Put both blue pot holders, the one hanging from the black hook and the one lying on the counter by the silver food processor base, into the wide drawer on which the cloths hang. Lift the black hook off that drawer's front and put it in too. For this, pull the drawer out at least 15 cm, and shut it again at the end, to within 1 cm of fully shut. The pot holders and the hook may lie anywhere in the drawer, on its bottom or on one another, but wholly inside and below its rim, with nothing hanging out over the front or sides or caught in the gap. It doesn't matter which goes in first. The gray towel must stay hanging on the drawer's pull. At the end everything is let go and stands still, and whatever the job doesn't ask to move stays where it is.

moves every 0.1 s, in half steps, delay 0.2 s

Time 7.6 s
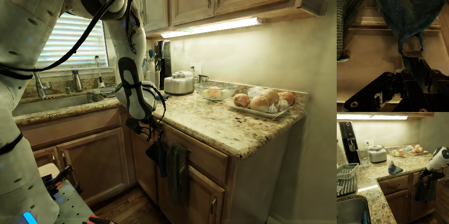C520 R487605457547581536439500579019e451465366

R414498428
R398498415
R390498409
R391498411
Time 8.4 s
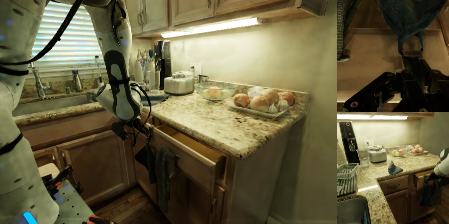C520 R471605445548580537439500579019e443457363

R394498414
R398498417
R396498415
R394498414
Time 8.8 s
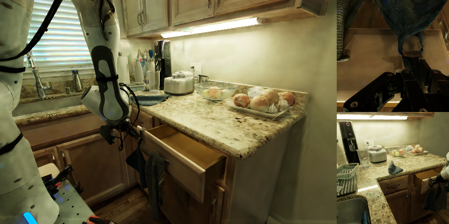C520 R458605435548580537439500579019e437453361

R398498417
R396498417
R394496414
R408496424e448474478
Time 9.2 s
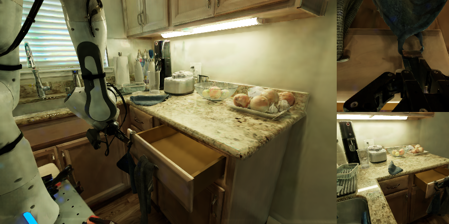C520 R448605428547580537439499579019e431449359

R415496430e452478477
R424496436
R439484449
R451472458
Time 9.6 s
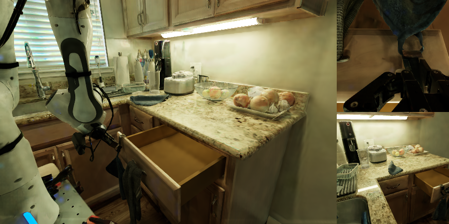C520 R438605419547580537439499579019e426447357

R464452470
R478432480
R487390486495498505490
R497350495493498504490
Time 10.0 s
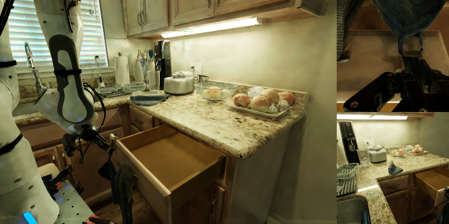C520 R431605414545582535440499580019e419444354

R505350495494496498490
R517370490498496493490e296496339
R524396481501494490490e364504348
R515390473496494499490
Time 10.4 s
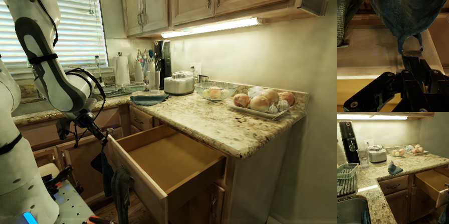C520 R426591415537588530441498581019e401440342

R503420474495494503490
R496446474495494505490e576500359
R490470475492496506490e568502400
R488488474493496504490
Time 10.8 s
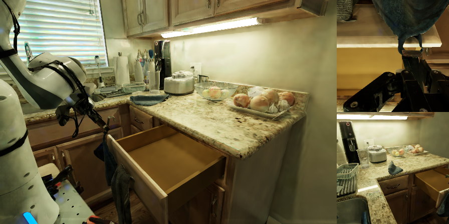C520 R430577415540586531441499580019e391439323

R491498479495496503490
R499500481
R504500485
R505498487
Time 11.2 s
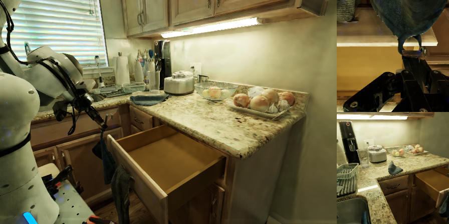C520 R428575414537588530440498580019e399439314

R505496487
R503496488
R502496492
R502496494
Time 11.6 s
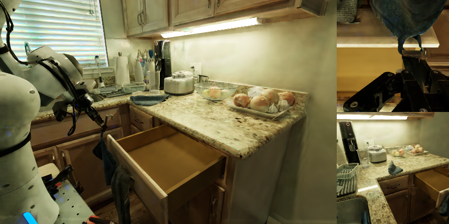C520 R428575413537588529439499580019e400439313

hold
R499502496
R499506498
R497506497e494498509
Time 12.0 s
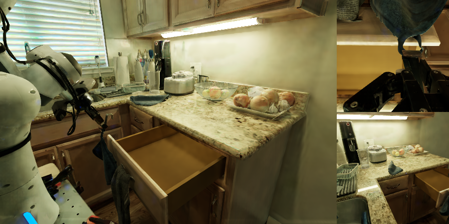C520 R429574412537588530439499579019e399439311

R499506498e492498508
hold
hold
hold
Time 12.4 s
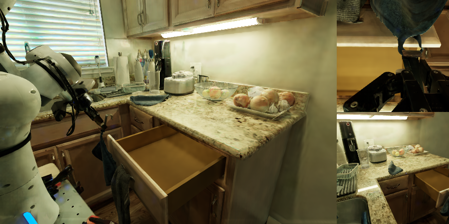C520 R428574411537588529439499579019e400440311

R500500506
R500498506
R502498507
R502498507
R502498507
R501454498494504509490
R497410489485506519490
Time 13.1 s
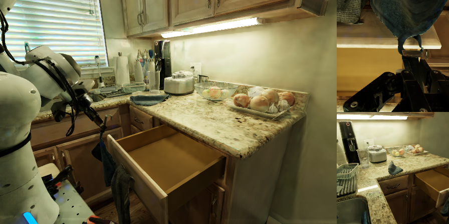C520 R428575411537588529439500579019e400440310

R492366481480508528490e614570319
R480332474479508534490e610584312
R472326472486514538490
R475338471490522537490
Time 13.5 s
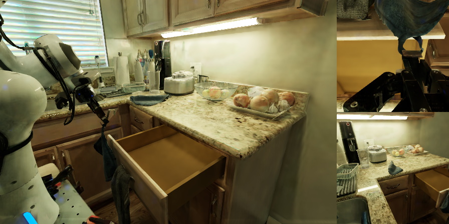C520 R431561411532593517446504584019e408444298

R484350475491530533490
R492354481490534530490
R501358490488536530490
R507360498486538529490
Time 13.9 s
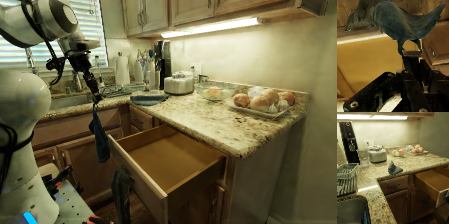C520 R429540408520597511457499590019e415451284

R522388512489542526490e491470549
R537416524491548520490e485460566
R558454540492552514490
R572478550491556512490
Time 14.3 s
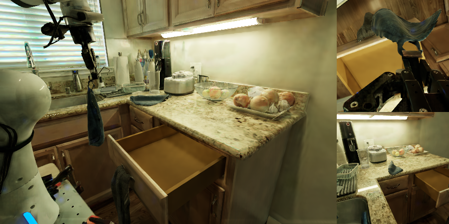C520 R431519407509599505474497597019e415450284

R578492556491556510490
R581498561494556509490
R562498547494542507490
R559504551497542505490
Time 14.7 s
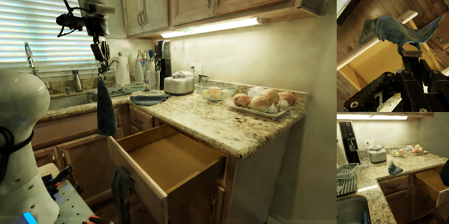C520 R440515414504600502500498600019e413445294

R562506554498546506490
R568518557500552506490
R572530558500554506490
R566550557499548504490
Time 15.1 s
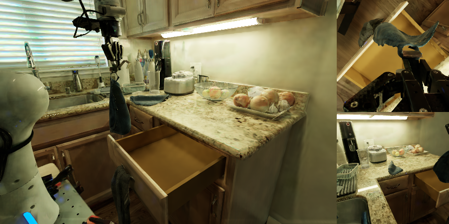C520 R449515420502600500520499598019e412441305

R557566552497542503490
R546568545498534501490
R539574541499532502490
R534580536499530502490
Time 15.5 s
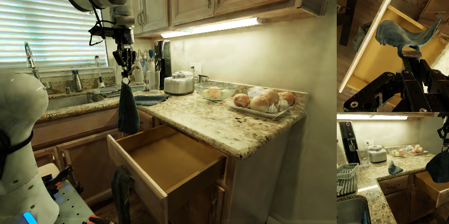C520 R457522427501600500540500592019e413439316

R531584533499530502490
R523564523499522502490
R525568517502524501490
R528572512502526501490
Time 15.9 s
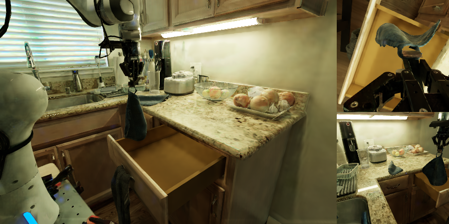C520 R462535433500600499552501585019e413438328

R531576508502528501490
R542574488502522499490
R555568471505514497490
R553554462505510497490
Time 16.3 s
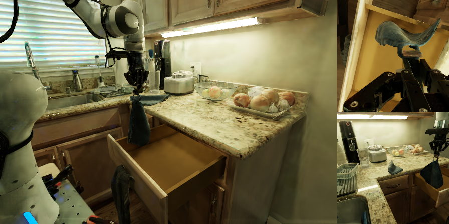C520 R465544435501600499559501581019e414439334

R556546451507506498490
R558542443507502498490
R557542441505500495490
R555550440508498494490
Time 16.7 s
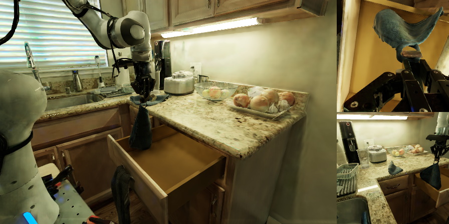C520 R473553431502600500564498577019e415439336

R555558442510498492490
R550560445513498491490
R550564443513498491490
R548566444513498491490
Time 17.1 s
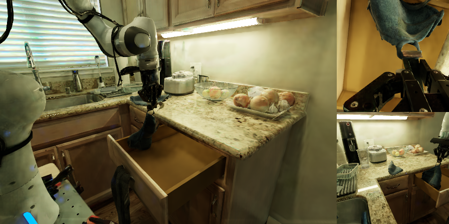C520 R482560424505600505564493577019e417439336

R545564448512498493490
R545566448514498493490
R547568448515498491490
R546568450513498491490
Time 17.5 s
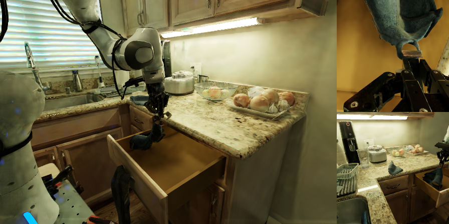C520 R490569417509599511563486576019e418440337

R549570449511494490490
R551572449509490490490
R550570451507488487490
R552572452505482487490
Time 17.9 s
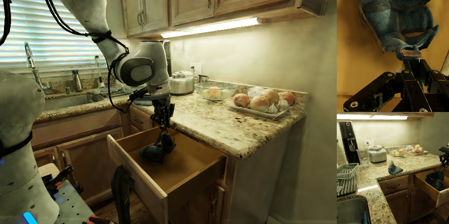C520 R497578410512597519562478575019e420441344

R553572454504478486490
R544554468501482488490
R547550471501482488490
R550554474502478486490e560534532
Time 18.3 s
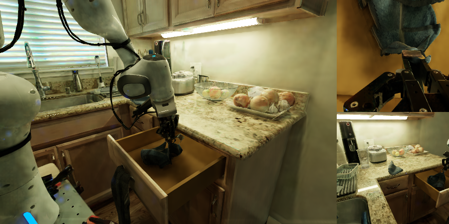C520 R502589404515596524555471579019e424445354

R556564469504474485490e575540530
R557564465504476486490
R559568466501474488490
R551572472498472491490
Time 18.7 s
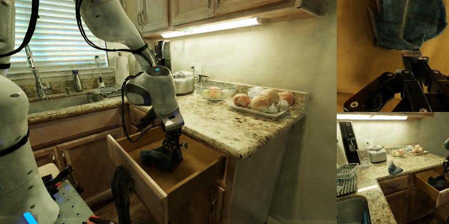C520 R507597400518594529544467583019e431449359

R539578484498470493490
R526590488497468495490
R509590498496476499490
R494588507497482503490
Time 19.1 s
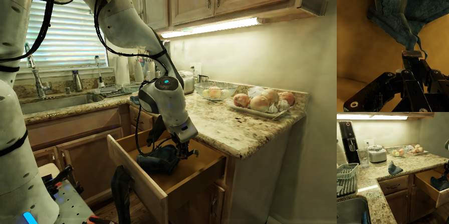C520 R517603395521593531531463588019e440455362

R494562507497490503525
R503530503498496499525
R510506501501498498524
R511492497501500498516
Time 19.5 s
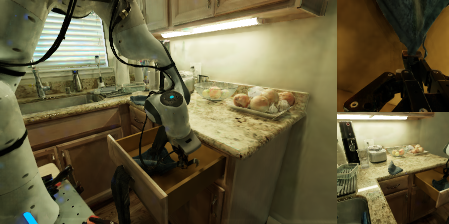C520 R516615395517593532524465590024e446461366

R501460488501500498507
R491432481
R480392472493500502500
R470366463490502508500
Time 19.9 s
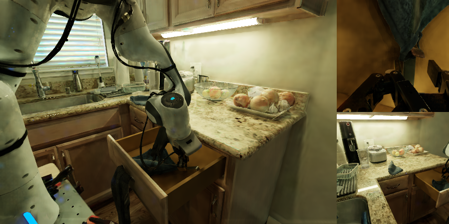C520 R516615396517593532523465591044e446461366

R467380467490504506500
R456378470490506508500
R453408473492506508500
R452404471489506512500
